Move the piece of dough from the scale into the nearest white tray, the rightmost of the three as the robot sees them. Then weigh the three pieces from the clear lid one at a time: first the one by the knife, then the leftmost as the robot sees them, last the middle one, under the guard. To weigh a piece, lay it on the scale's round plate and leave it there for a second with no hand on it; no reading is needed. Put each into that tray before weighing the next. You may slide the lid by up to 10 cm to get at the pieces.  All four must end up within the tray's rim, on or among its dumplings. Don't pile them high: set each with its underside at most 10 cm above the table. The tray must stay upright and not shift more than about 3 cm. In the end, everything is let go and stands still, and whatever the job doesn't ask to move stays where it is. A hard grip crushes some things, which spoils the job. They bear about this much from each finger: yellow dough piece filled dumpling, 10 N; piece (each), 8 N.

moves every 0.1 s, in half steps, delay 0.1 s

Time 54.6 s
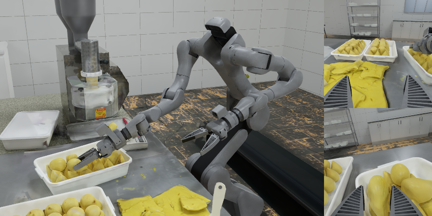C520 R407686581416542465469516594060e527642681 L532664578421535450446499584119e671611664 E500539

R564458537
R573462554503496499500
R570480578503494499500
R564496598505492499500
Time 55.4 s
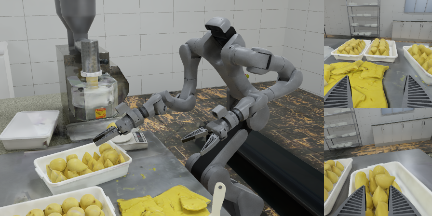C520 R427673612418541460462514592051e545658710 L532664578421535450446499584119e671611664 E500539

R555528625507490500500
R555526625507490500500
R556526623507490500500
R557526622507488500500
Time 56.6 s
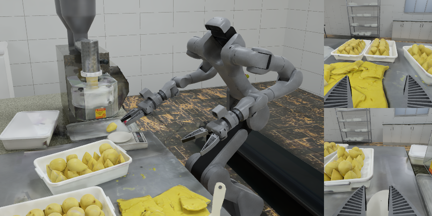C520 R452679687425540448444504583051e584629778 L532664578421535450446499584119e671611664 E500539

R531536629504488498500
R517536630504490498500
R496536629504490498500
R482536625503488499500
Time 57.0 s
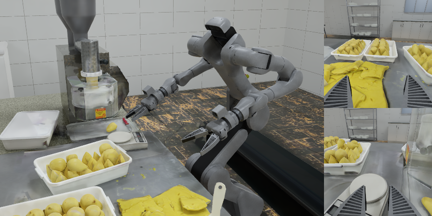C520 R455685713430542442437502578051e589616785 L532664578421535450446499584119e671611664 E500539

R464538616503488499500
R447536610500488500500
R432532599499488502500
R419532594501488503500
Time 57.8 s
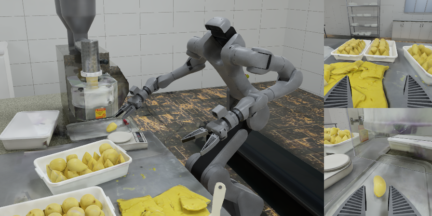C520 R434698753440543432425501567051e561628790 L532664578421535450446499584119e671611664 E500539

R500500493
R503502495
R503502495
R503502495
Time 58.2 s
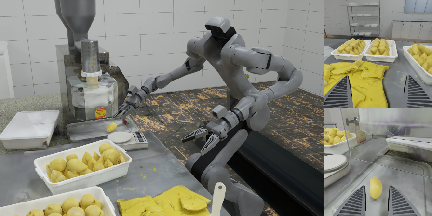C520 R432698753440542432425501566051e559629789 L532664578421535450446499584119e671611664 E500539

hold
hold
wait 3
R485516482
R470532465
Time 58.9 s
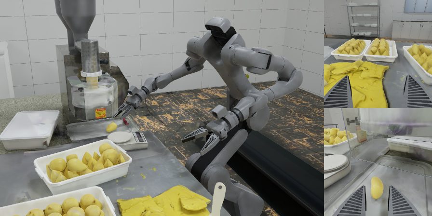C520 R432699752441542432425502566051e558630789 L532664578421535450446499584119e671611664 E500539

R456538457503502502500
R451540454
R458534461
R462524470
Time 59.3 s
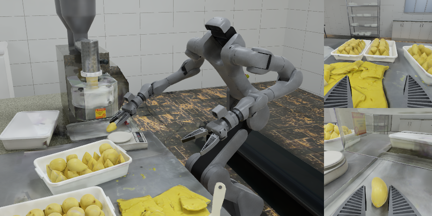C520 R426707743440543432425501566051e553635785 L532664578421535450446499584119e671611664 E500539

R476512485
R488502497
R497504505
R500506504
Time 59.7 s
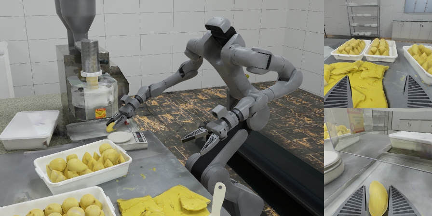C520 R422709739440542432425501566051e549638783 L532664578421535450446499584119e671611664 E500539

R501504503
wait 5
R499500502500502500486
R499500502500502500486
R502500501500500500494
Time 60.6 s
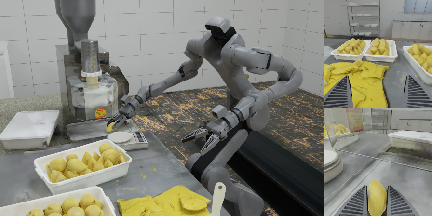C520 R422710740440543433426500567040e550638783 L532664578421535450446499584119e671611664 E500539

hold
hold
hold
R500500500500500500494
R500500500500500500494
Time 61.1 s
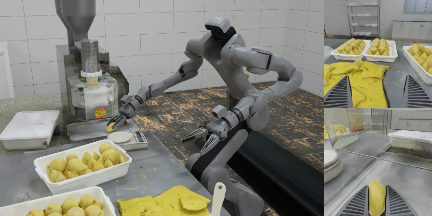C520 R422710740440543433426500567037e550638783 L532664578421535450446499584119e671611664 E500539

hold
hold
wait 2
R507478507
R518458513
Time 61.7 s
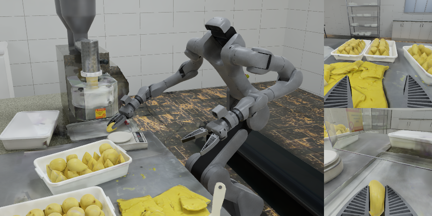C520 R422709740440543433426500567034e551637784 L532664578421535450446499584119e671611664 E500539

R542456528
R561464542
R572470547
R572472547
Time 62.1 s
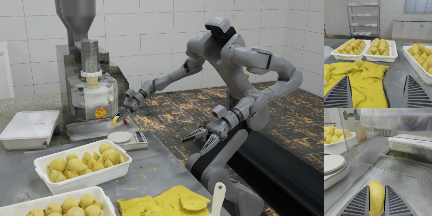C520 R430700747439543433426500567034e558631788 L532664578421535450446499584119e671611664 E500539

R544484527
R515496509
R500494500
R498494499
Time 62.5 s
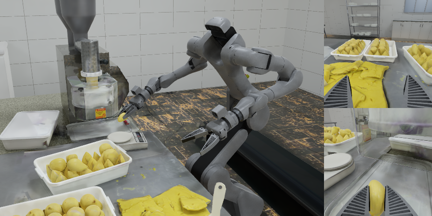C520 R438698752440543433426500567034e565627790 L532664578421535450446499584119e671611664 E500539

R497494498
R497494498
R498496499
R498496499
hold
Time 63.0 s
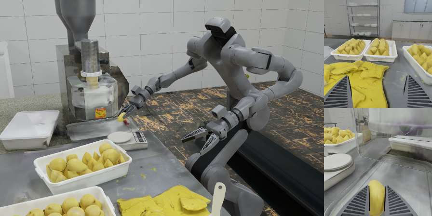C520 R438698751440543433426500567034e565627790 L532664578421535450446499584119e671611664 E500539

hold
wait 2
R514494478
R526488453
R549486427501502498500
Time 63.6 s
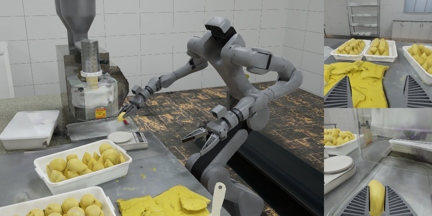C520 R439696748439542433426500567034e568625790 L532664578421535450446499584119e671611664 E500539

R562484409
R571486396499502497500
R569484395
R550484388499504497500
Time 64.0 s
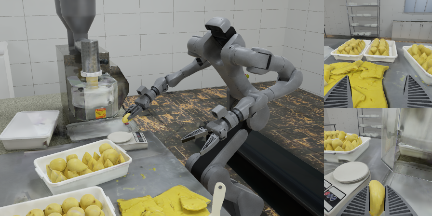C520 R449691729437542434427499569034e579620789 L532664578421535450446499584119e671611664 E500539

R531484383
R496488383500502500500
R467494386500504500500
R443494390
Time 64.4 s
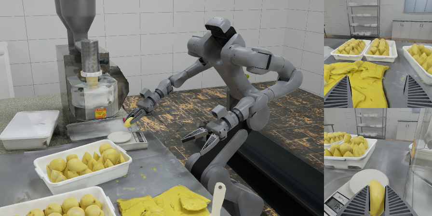C520 R452689707436543437430501572034e582620787 L532664578421535450446499584119e671611664 E500539

R434494397499500502500
R449510427
R467522450
R481532477e484532476
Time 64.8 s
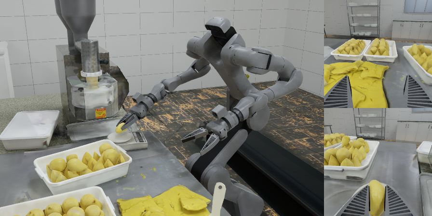C520 R443691690435543437431501572034e571632784 L532664578421535450446499584119e671611664 E500539

R490528489e495522481
R499516495500500500526
R500502496500500500526
R501502494500500500516
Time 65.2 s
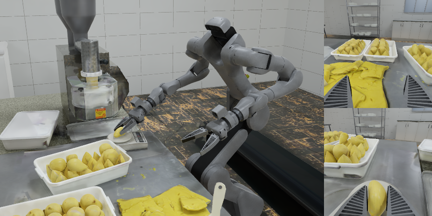C520 R441695688434542437431501573050e569636781 L532664578421535450446499584119e671611664 E500539

R502504497
R502504497
R502504497
R502502497
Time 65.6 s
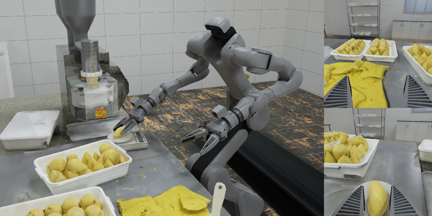C520 R441695688434542438431501573058e569636781 L532664578421535450446499584119e671611664 E500539

R513492510
R524482522
R533476530
R538474530498502499500
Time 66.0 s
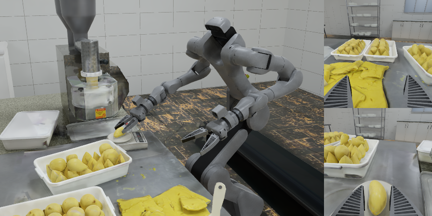C520 R443693691434542438431500573058e572633782 L532664578421535450446499584119e671611664 E500539

R539474533
R539476533
R525488520
R510498506
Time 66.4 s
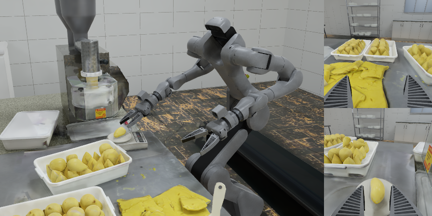C520 R449688696434542438432500573058e579626784 L532664578421535450446499584119e671611664 E500539

R502496501
R500496500
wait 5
R488510488
R474520477
R464528471
